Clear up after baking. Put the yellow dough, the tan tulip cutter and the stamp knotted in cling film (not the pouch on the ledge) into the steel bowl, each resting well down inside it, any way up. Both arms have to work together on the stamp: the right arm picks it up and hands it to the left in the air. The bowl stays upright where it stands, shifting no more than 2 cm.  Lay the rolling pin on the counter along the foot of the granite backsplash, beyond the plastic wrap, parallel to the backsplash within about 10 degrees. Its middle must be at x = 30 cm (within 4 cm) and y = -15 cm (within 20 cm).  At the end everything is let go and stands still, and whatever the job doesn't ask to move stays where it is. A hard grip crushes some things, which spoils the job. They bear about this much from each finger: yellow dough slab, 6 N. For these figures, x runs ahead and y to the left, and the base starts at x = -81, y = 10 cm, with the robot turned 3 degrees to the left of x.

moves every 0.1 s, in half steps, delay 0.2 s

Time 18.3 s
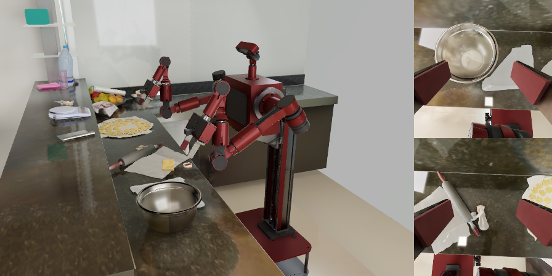C520 R404644772452585480460499591083e440659792 L479643594451585479464502593083e514659611 E504542

R498570436521476481493 L470540586487534482500
R498580428521472479493e532526458 L466546599486538479500
R498584423521470477500e534520454 L465548606487542478500
R497586420520470474500 L465548606487544478500
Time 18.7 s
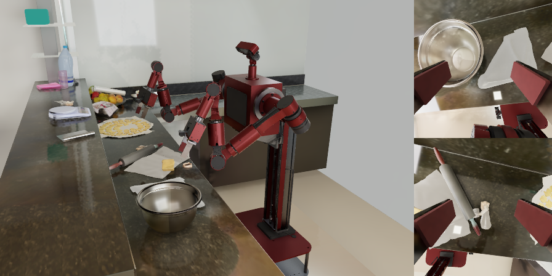C520 R404658759467593486443492582078e444663786 L473652611458589482489514598083e513663619 E504542

R498586423519470476500 L467548606490544479500
R499586421517470475500 L469550607490544479500
R499584421516468472500 L469550607490544479500e497502528
R499582421514468471500 L470550606492544480500e495496524
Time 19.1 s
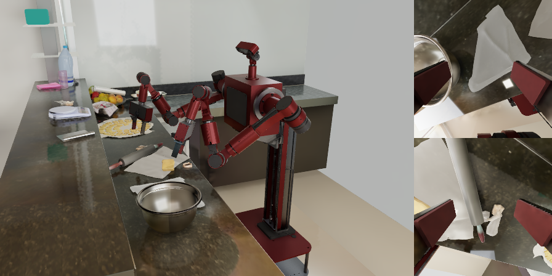C520 R403678742488599495425494566078e448664778 L466663635468594487525522594083e512666629 E504542

R500544455507482486500 L472548605494546481500
R501512489 L473548607494546481500
Re509498487 L473548607496546482500
Re510498485 L475548608497546483500
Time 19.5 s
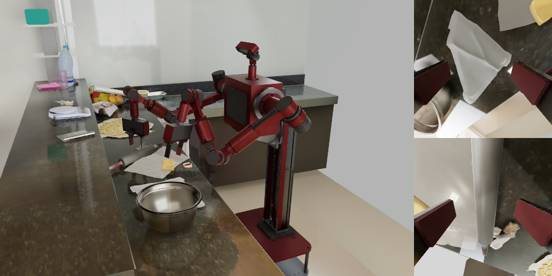C520 R403689731501600501416500554078e450661772 L459674657478597491559520578083e511665636 E504542

L475550606497546483500
L477548607499548484500
L479546608501548485500
L479548608503546486500
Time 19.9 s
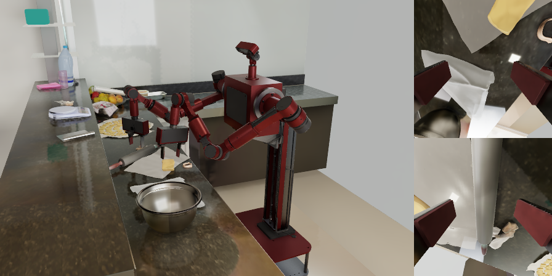C520 R403688731500600501415500553078e451661771 L454685681489599495585511551083e509660646 E504542

L479546608503548486500
L481546609504548484500
Re507498490 L490526564502526492500
Re507498490 L498500517e504498520
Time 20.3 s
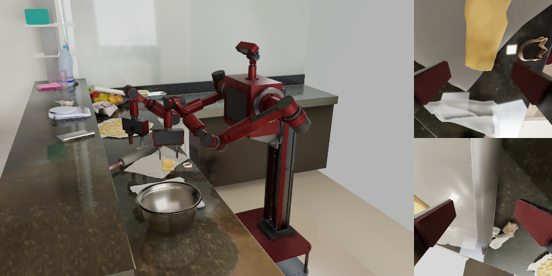C520 R403688732500600501416500554078e451661771 L449697704501600500599499516083e507653657 E504542

Le504506509
hold
hold
hold
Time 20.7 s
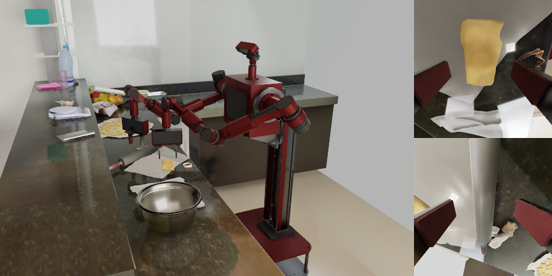C520 R402688732500600501416500554078e452661770 L449697707500600500599500514083e506650663 E504542

R500506500 L500508500
R500512500 L500514500
R500524500 L500524500501502498500
R499532502 L500534500
